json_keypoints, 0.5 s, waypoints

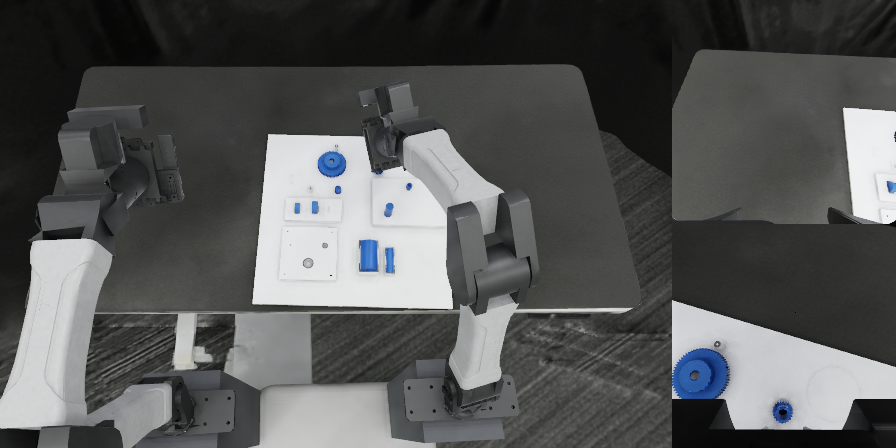R 456 -149 58, 53 11 -84, 22 -98 1, 30. L 339 249 225, 74 0 -67, 1 -100 1, 74. Camera -39 -22 909, 39 -2 -92, -5 -100 1
{"right": {"points": [392.5, -162.5, 158.8, 450.3, -125.0, 57.5, 461.1, -173.6, 57.9]}, "left": {"points": [250.5, 248.9, 305.4, 339.8, 202.3, 225.2, 338.9, 295.8, 224.4]}}

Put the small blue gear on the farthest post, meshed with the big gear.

{"right": {"points": [407.0, -157.7, 134.6, 460.4, -120.4, 30.7, 471.7, -169.5, 31.2]}, "left": {"points": [250.6, 248.9, 305.5, 339.8, 202.3, 225.2, 338.9, 295.8, 224.3]}}
